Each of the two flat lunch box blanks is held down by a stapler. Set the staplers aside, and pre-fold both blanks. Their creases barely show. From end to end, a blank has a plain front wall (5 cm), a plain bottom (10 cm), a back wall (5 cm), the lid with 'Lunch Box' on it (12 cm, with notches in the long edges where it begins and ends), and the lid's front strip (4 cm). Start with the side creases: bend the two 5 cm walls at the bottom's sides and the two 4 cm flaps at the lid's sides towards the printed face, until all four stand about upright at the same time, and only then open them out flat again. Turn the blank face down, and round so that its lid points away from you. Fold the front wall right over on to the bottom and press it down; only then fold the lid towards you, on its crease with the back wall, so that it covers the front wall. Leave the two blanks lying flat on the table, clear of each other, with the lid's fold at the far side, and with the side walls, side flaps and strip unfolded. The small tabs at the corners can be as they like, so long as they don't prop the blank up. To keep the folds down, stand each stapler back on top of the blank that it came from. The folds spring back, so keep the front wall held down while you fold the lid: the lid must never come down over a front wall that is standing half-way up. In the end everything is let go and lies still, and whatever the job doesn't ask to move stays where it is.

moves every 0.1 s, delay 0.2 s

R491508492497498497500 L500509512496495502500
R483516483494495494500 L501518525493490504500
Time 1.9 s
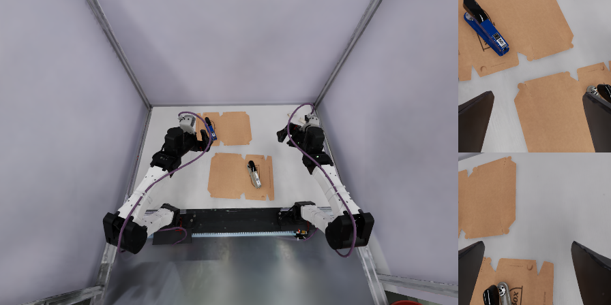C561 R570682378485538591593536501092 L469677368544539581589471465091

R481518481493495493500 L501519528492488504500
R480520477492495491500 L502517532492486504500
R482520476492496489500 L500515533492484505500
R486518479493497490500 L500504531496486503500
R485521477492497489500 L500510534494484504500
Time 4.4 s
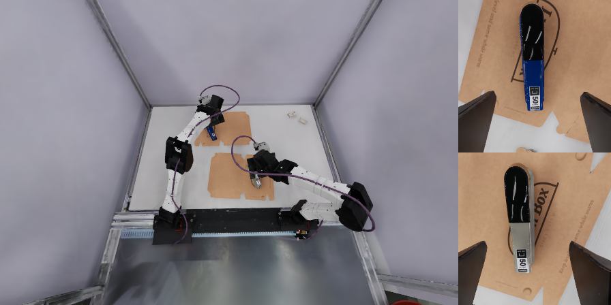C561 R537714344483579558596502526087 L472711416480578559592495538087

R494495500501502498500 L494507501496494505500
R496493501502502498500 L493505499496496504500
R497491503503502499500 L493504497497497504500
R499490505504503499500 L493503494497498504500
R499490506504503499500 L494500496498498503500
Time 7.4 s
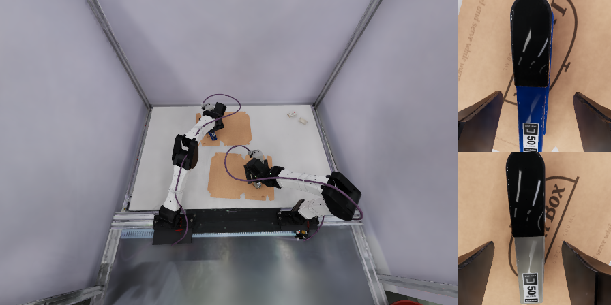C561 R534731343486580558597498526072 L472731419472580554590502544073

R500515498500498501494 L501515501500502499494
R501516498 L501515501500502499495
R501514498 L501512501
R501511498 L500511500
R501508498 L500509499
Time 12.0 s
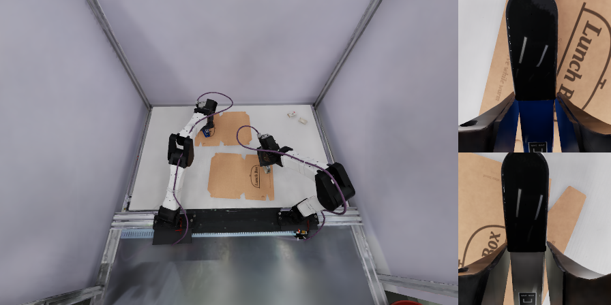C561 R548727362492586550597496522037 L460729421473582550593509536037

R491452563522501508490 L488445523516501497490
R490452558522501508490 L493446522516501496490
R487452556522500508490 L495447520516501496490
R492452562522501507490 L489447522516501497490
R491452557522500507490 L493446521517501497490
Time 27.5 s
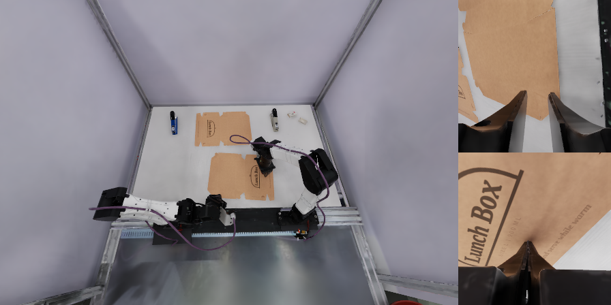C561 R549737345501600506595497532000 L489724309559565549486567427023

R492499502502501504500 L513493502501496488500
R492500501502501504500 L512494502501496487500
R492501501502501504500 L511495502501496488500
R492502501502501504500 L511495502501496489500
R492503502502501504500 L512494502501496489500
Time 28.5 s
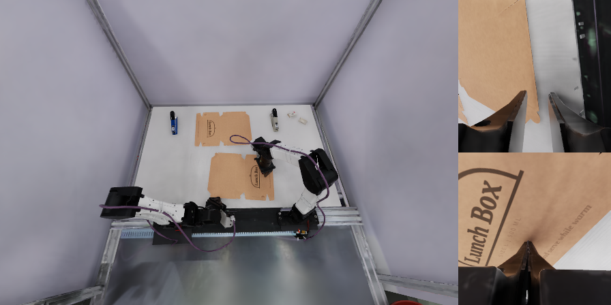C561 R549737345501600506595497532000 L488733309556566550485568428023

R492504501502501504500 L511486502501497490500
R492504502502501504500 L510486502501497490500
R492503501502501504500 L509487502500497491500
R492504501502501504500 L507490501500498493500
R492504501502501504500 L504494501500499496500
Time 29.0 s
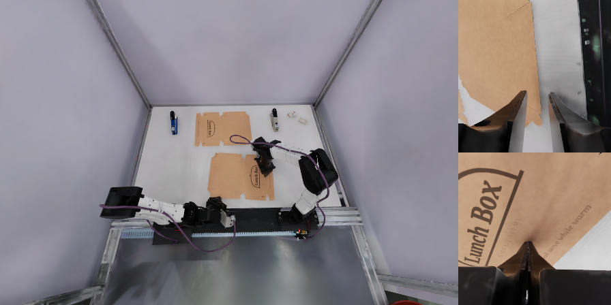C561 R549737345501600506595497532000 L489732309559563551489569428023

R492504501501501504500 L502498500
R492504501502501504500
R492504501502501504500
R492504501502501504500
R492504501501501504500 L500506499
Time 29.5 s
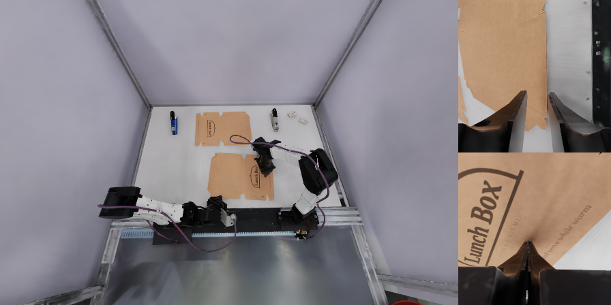C561 R549737345501600506595497532000 L491730309561559552494569428023

R492504501501501504500 L500511499
R492504501502501504500 L500516500
R492504501502501504500 L499518501
R492504501502501504500 L500517501
R492504502502501504500 L501516501
R492504501501501504500 L498514504
R492504501501501504500 L495512507498501503500
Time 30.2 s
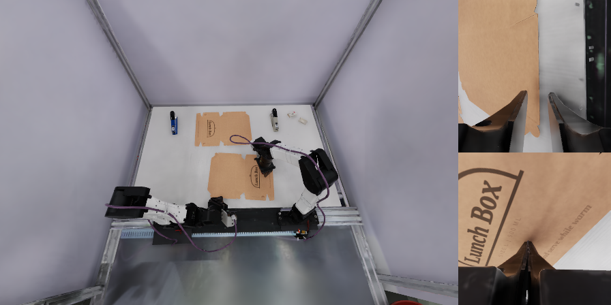C561 R549737345501600506595497532000 L492733310562558553495570429022

R492504501502501504500 L493511513497502505500
R492503501502501504500 L492511518497502506500
R492504501501501504500 L493510521498504507500
R492504501501501504500 L493510521498505507500
R491492500501501504500 L493504516499505508500
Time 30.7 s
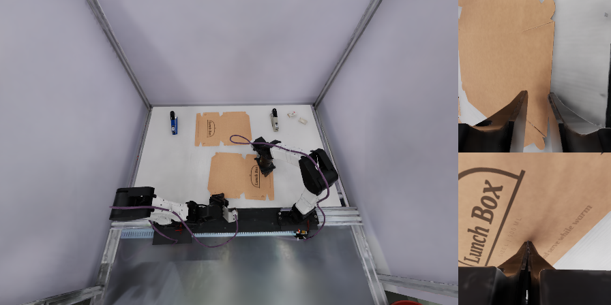C561 R550737345502600506595496532000 L493733315563555555501570428022

R491480500500501504500 L493499508499505508500
R493468501500501504500 L497495497499506506493
R494457502500501504500 L499492494500505505493
R495458502501501504500 L501494495500504504494
R504463504503502505514 L500499497500503504485
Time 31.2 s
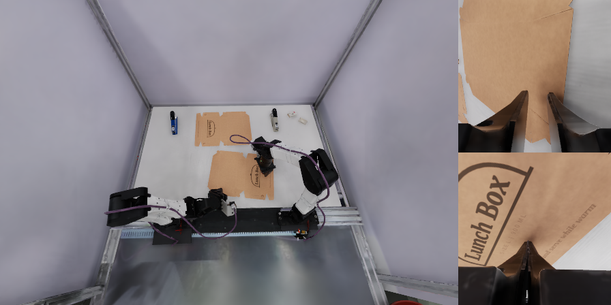C561 R550736346502600506595496532000 L491732320561557555499570429018

R511469503503503506507 L501502497500503504485
R514473505504503506506 L501502498500503503492
R514476504504503506500 L502501498500503503500
R510479501503501505500 L502502499500503503500
R507481499502500505500 L502502499500503503500
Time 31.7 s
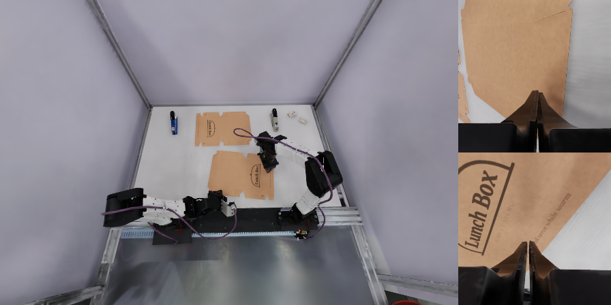C561 R553729349500600508596497528004 L491731320561558554497570429000

R505482499502500505500 L501502499500503503500
R505482499502500505500 L502501499
R506482499503500505500 L502500499
R505482499503500505500 L502500499
R502482498503499505500
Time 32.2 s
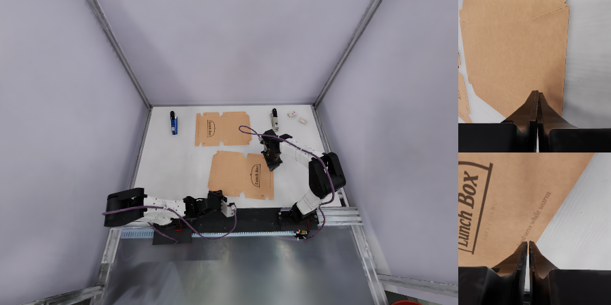C561 R556728350499600509596498526004 L491731320560559554495570429000

R498483498503499505500
R496484497502499505500
R496484497502500504500
R496484497502500504500
R496484497502500504500
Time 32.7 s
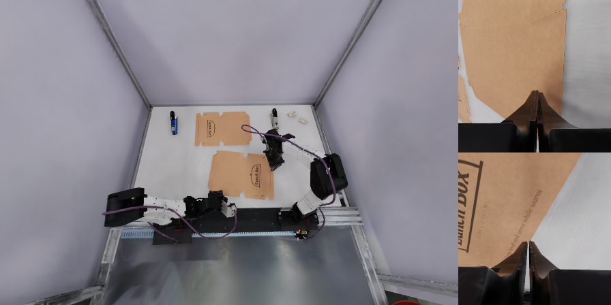C561 R559728351498599510597499526004 L491731319561559553493570429000

R497485498502500504500
R498489498
R499495499
hold
hold
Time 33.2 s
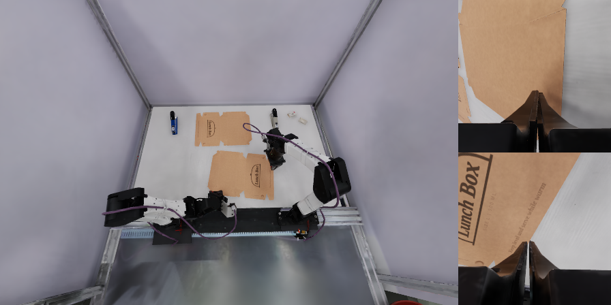C561 R558724350495599512596502526004 L491731319561559553493570429000

R499500503
R499500503
R499500503
R499500503
R499500503
R499500502
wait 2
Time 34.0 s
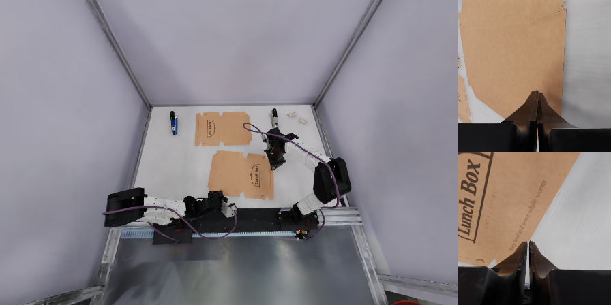C561 R558724350495599512596502526004 L491731319561559553493570429000

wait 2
R485502502501499501500 L500499498500500499514
R470502504503497502500 L499497495500501499509
R457502506504496504500 L499496493499501499508
R461501506505497504500 L498496493
R461500507505499504500 L497496493499500500506
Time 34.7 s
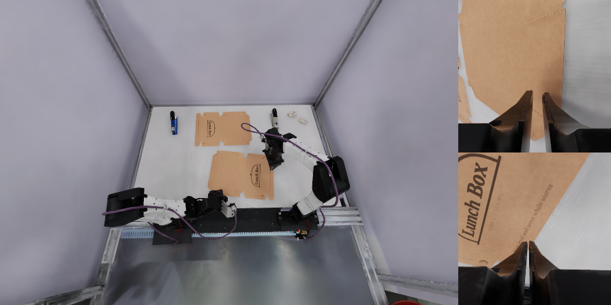C561 R554724350494599512596502528004 L491731319561559552493570429010

R460500508506500504500 L496497493499500501507
R452500509506498505500 L497496492499500501506
R461501508505499504500 L497496495
R461501509506499504500 L496495496500499500508
R460500509506500504500 L495496495500499500507
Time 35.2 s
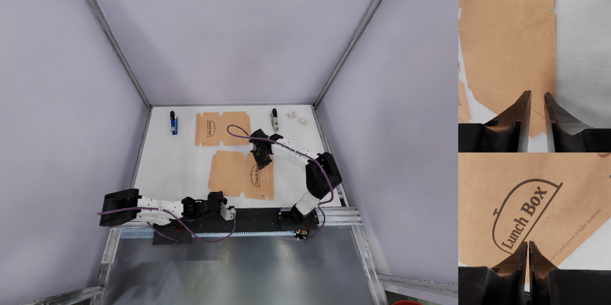C561 R539725351489598515594505535004 L491730316563560550491569428015

R452500509507498505500 L496494494500499500505
R461500508506499504500 L497495495
R462500509507499504500 L496499498
R461500510507500504500 L496503500
R453500511507499504500 L496505500
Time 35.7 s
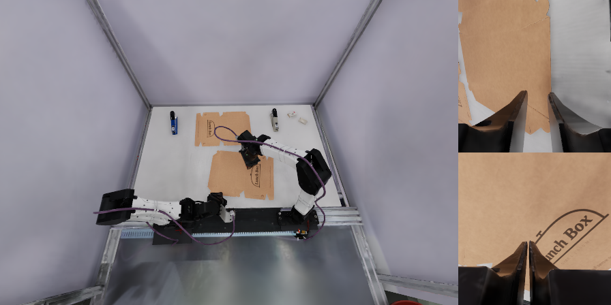C561 R524726352484597517592508539004 L491729313564560548489569428022

R461500509507499504500 L496505499
R461501509507499504495 L497506499
R463501509507499504495 L497507499
R459501511508499504500 L497508500
R467501509507499503500 L496508500
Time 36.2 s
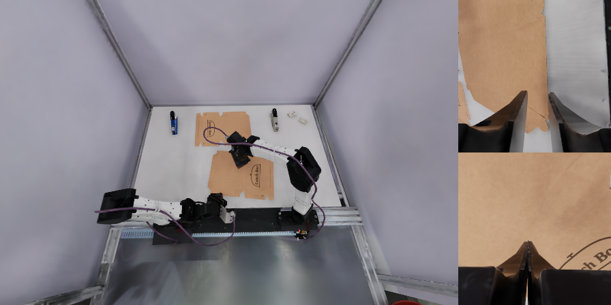C561 R510726354479596520590511543000 L491730313563561548489569428022

R479508507506500502500 L495507501
R489513507505502501500 L496506501
R492516507505502501500 L496507502
R494518505504502501500 L496507502
R496518503503502500500 L496506502
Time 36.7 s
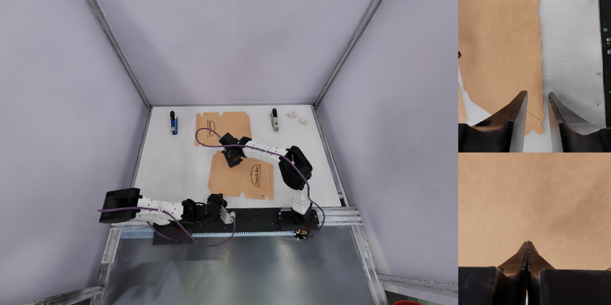C561 R501728355476594522588512546000 L491731312563561548489569428022

R498518500 L496507502
R499518500 L495509503
R501515499 L495510503
R501515499 L495507502
R501515498 L494506501
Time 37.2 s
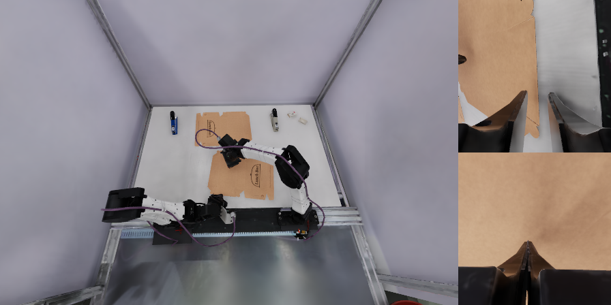C561 R499733357475594524588512545000 L492733313563560549489569428022

R501515498 L493506500
R502513498 L492506501
R502510498 L492506500
R501508498 L492506501
R502507498 L493506500
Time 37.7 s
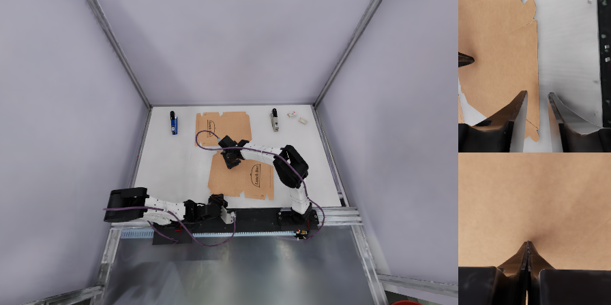C561 R499735357474594524588512545000 L492733313564559549491569429022

R502508498 L493506500
R502506498 L493506500499500503500
R501505499 L493506500499500503500
R501504499 L494506500499500503500
R502504499 L495506499499500503500
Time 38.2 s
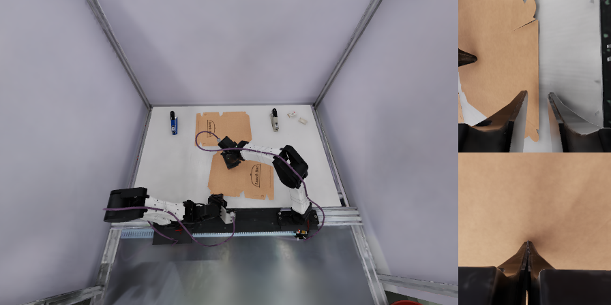C561 R499736357475594525589511545000 L492733313565558550493570429022

R502504499 L496506499499500503500
R502504499 L496506499499500503500
R502504499 L496506499499500503500
R502504499 L496505499
R502504498 L496504500
R502504499 L497505504
R502504498 L498506509
R502504499 L498506513
R502504498 L500505513
R502504499 L501505507499503502500
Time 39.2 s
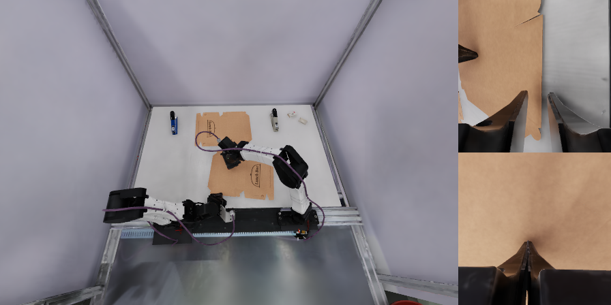C561 R499736357475593526589511545000 L491733315564557551495570429021

R502505497 L502504506500504502500
R503505495 L501504506500504503500
R503505494 L501504508500503503500
R504505492497499499500 L501504509500503503500
R504505491496499498500 L501504509500502503500
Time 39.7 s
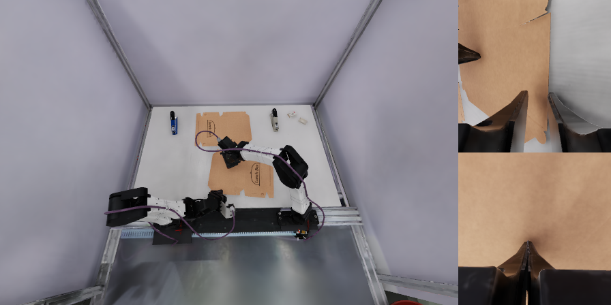C561 R499736359475592529589510544000 L491733319564557551495570428021

R504505490496499498500 L501504510500502503500
R505505489495498498500 L500504508500502503500
R505505489495498498500 L499504506500502503500
R505505489495498498500 L498504503501501504500
R505505489495498498500 L498504502501501504500
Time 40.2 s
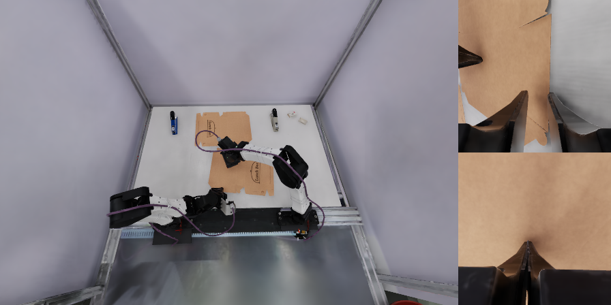C561 R498736360475592531589510544000 L492733322565557550495569428021

R505505490495498498500 L498504502501501504500
R505505490496498498500 L498504502501501504500
R505505490496498498500 L498504502501500504500
R505505490496498498500 L498504502501500504500
R505505490496498498500 L498504502501500504500
R505505490496499498500 L498497498499500504500
R505505490496498498500 L498491493496500504500
R505505490496498498500 L499488492489500504507
R505505490496498498500 L497489492481500504507
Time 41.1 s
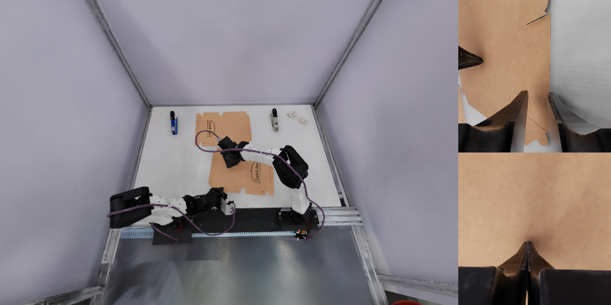C561 R498736360475592530589510544000 L492733322565558549493569428021

R505505490495498498500 L503486494476500502509
R505505490495498498500 L507484494473501500505
R505505490496498498500 L513485495474503498508
R505505490495498498500 L517486497475504496505
R505505490496499498500 L520487501476505494508
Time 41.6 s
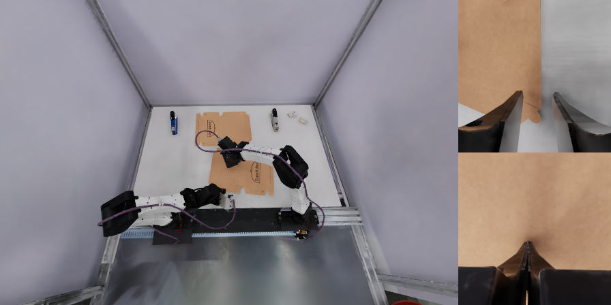C561 R498736360475592531589510544000 L487733320555576536491548413032

R505505490495498498500 L523485504478505492505
R505505490495498498500 L523486504478506491507
R505505490495498498500 L523487504479506492500
R504506492495498498500 L523489506485507491500
R503506493496499498500 L523490507493508490500
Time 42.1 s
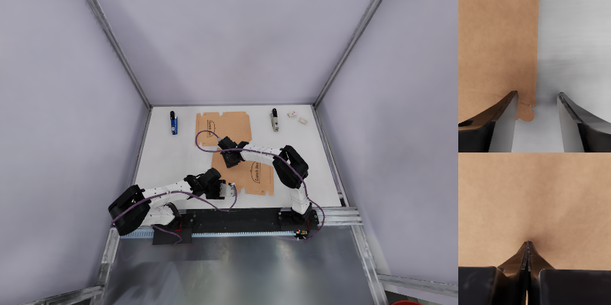C561 R498736360475592531589510544000 L486735321551585514495519402041

R503507495496498498500 L522491508499508490500
R503507495495498498500 L522491509502507490500
R501508497495498498500 L521493509503507491500
R500509499495499498500 L521496509504506491500
R500509499495499498500 L521498510505506491500
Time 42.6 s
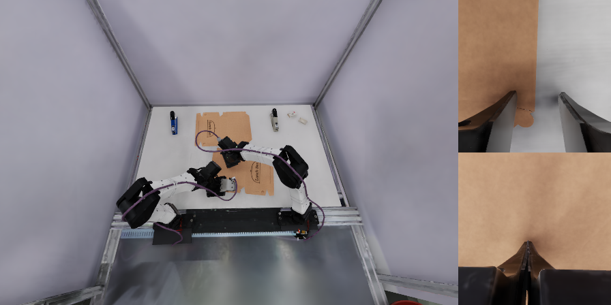C561 R498736360475592531589510544000 L486735321551586499495502400043

R500509499496499498500 L520500510505506491500
R500509499496498499500 L521499511505506491500
R500509499496498499500 L521498511506506491500
R500508499496499499500 L520497511506506491500
R500509499496499499500 L520497510506506491500
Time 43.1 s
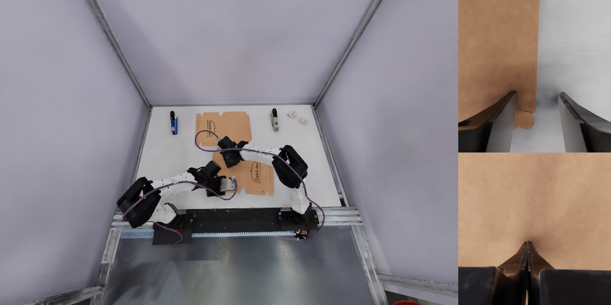C561 R498736360475592530589510544000 L487735322552585498495501400043

R500509499496499499500 L520497510506506492500
R500508499496498499500 L519498510506506492500
R500508499496498499500 L519497510506506492500
R500509499496499499500 L519497510506506492500
R500509499496499499500 L515496511507506492500
R500509499496499499500 L513495513507506492500
R500509499497498499500 L512494513507506492500
R500509499497498499500 L511497514507505493500
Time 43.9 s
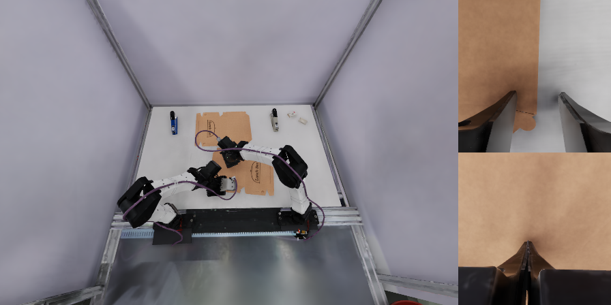C561 R498736360475592530589510544000 L487735322553585498494501400043

R500509499497499499500 L511498515507505494500
R500509499496499499500 L512499517507504495500
R500509499496499499500 L512499519508504495500
R500509499497498499500 L512499520508504496500
R500509499497498499500 L513497523509503495500
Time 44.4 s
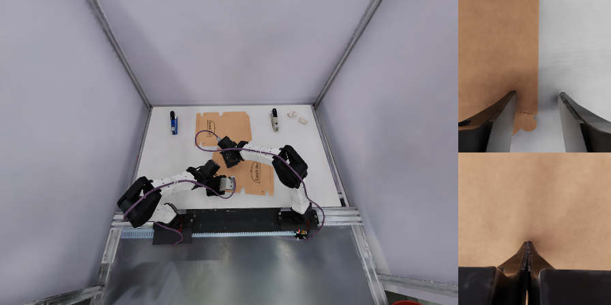C561 R498736360475592530589510544000 L487735322555583496493500400043

R500509499496499499500 L513497523509503495500
R500509499496499499500 L513497522510503496500
R500509499496499499500 L512497522510503496500
R500509499497498499500 L512497521511503496500
R500509499497499499500 L512497521511503496500
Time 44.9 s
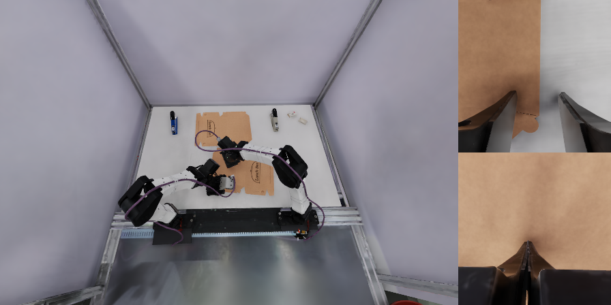C561 R498736360475592530589510544000 L488735322556583495492499400043

R500509499497499499500 L511497521511503496500
R500509499496499499500 L511498521510503497500
R500509499497498499500 L511498521510502497500
R500509499497499499500 L512490513513502496500
R500509499497499499500 L512482506516502496500
R500509499496499499500 L511486508515502496500
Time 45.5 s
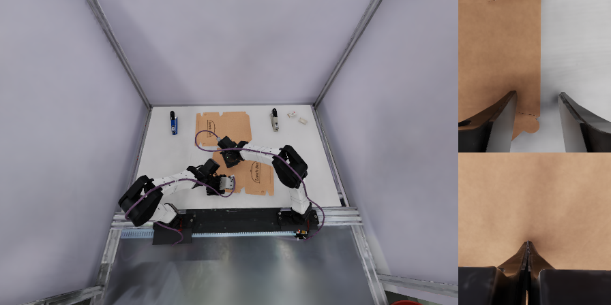C561 R498736360475592530589510544000 L488735322556583494492499400043

R500509499497499499500 L511489512513501496500
R500509499497498499500 L513491518510501495500
R500509499497499499500 L515493519510501494500
R500509499496499499500 L515493519510501494500
R500509499496499499500 L516493518510501494500
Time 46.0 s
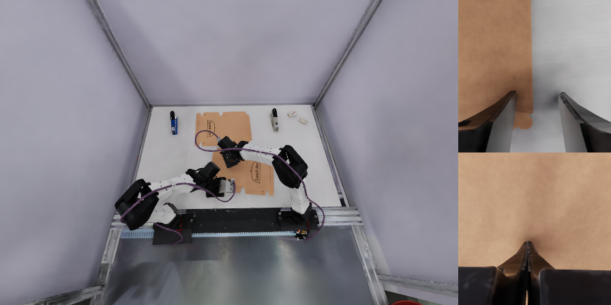C561 R498736360475592530589510544000 L487735321554584498491504401043

R500509499497498499500 L515493518510502494500
R500508499497498499500 L515493518510502494500
R500509499497499499500 L515493518510502494500
R500509499496499499500 L515493517510502494500
R500509499496499499500 L515493517510502494500
R500509499497499499500 L515493517510502494500
R500508499497499499500 L515494518510502494500
R500509499497499499500 L515496518510502494500
R500509499497498499500 L515498518510502494500
R500509499497498499500 L515500518510502495500
R500508499497499499500 L514500517509502495500
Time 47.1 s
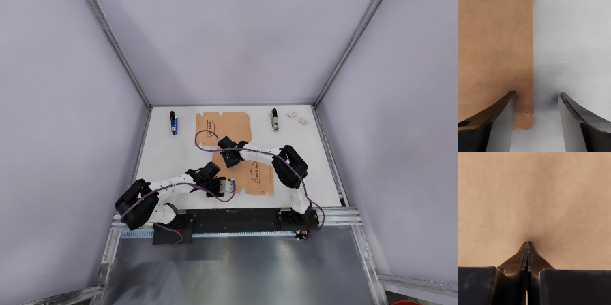C561 R498736360475592530589510544000 L487735321555584499491504400044

R500509499496499499500 L512500516509502496500
R500509499496499499500 L511499516509502496500
R500508499497498499500 L510499515509502497500
R500508499497498499500 L510499515509502497500
R500509499497499499500 L510499515509502497500
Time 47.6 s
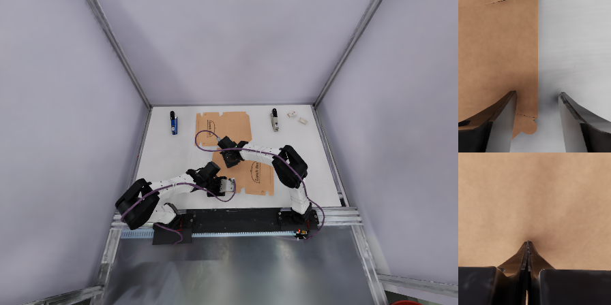C561 R498736360475592530589510544000 L488735322556583499492505400044

R500508499496499499500 L510499515509502497500
R500508499496499499500 L510499515509502497500
R500508499497499499500 L512494518509502497500
R500508499497498499500 L513490521508502497500
R500509499497499499500 L515485524508502497500
R500509500497499499500 L517480526509502497500
R500508499497499499500 L516480525510502496500
R500508499497498499500 L517480524510503494500
R500508499497499499500 L518481522510503493500
R500509499497499499500 L519481522510503492500
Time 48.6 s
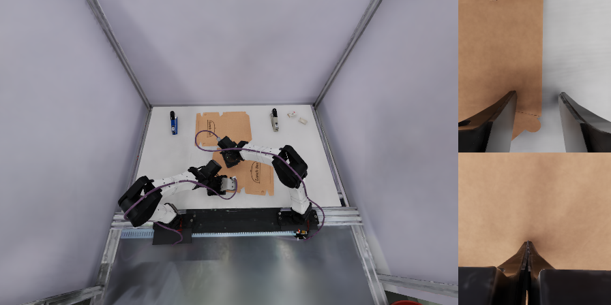C561 R498736360475592530589510544000 L488735323553585498492503400044

R500508499497499499500 L520480522511503492500
R500509499497498499500 L521480522511503492500
R500509499497498499500 L519482520510503492500
R500509499497499499500 L515487515508502494500
R500509499496499499500 L509492509506501496500
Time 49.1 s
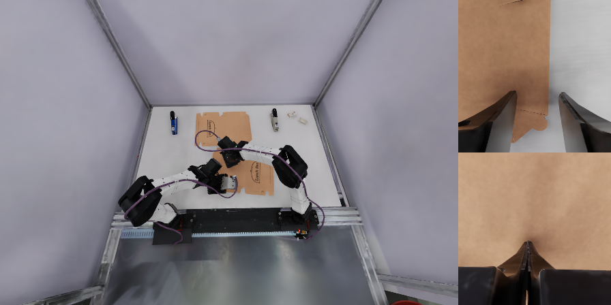C561 R498736360475592530589510544000 L489733325554584500491506401044

R500508499497499499500 L505495505503500497500
R500509499497498499500 L503497502
R500509499497499499500 L502498501
R500509499497499499500
R500509499497499499500
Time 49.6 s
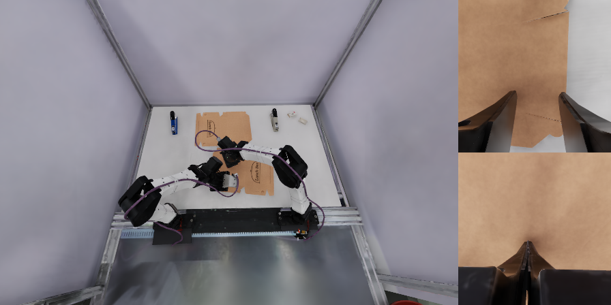C561 R498736360475592530589510544000 L492731328558581504490512401044

R500508499497498499500
R500508499497498499500 L499500498
R500509499497499499500
R500509499496499499500 L499500498
R500509499497499499500 L499501498
R500508499497498499500 L499502498
R500509499497498499500 L499502498
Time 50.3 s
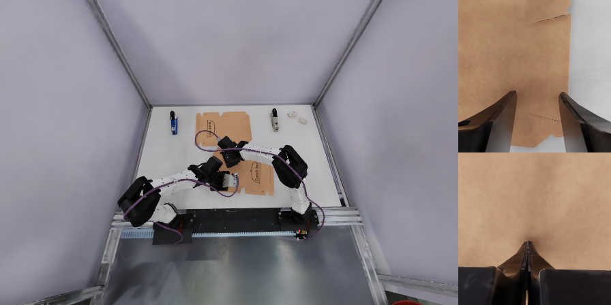C561 R498736360475592530589510544000 L493730329559581505490513401044

R500508499497499499500 L499502498
R500508499497499499500 L499502498
R500509499496499499500 L498502498
R500509499497499499500 L499502498
R500509499497499499500 L497502494
R500508499497499499500 L496502491498500501500
R500509499497498499500 L495503489
R500508499497498499500 L495502489
R500508499497499499500 L495503489
R500508499497499499500 L496505491
R500509499497499499500 L497507494
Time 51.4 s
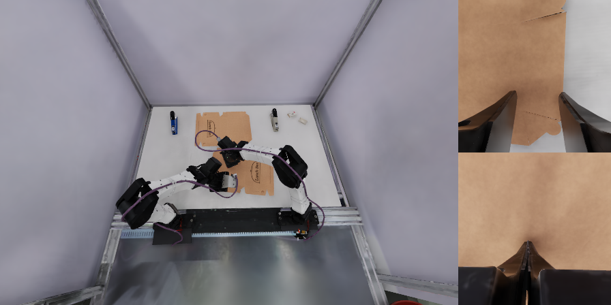C561 R498736360475592530589510544000 L492730327559581505491513401044

R500509499497498499500 L497508496
R500509499497499499500 L498509497
R500508499497499499500 L500507498
R500508499497499499500 L500506499
R500509499497498499500 L501505499
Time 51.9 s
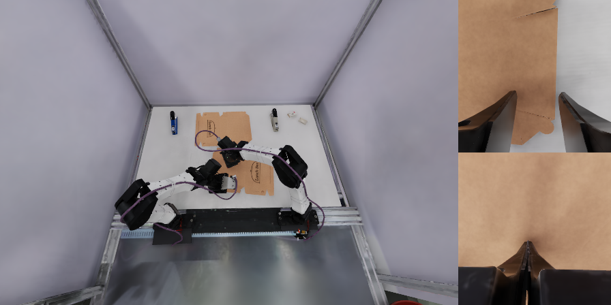C561 R498736360475592530589510544000 L491731326559581504491511401044

R500508499497498499500 L500505499
R500508499497499499500 L500505499
R500508499497499499500 L500505499
R500509499497499499500 L500505499
R500509499497498499500 L500504499
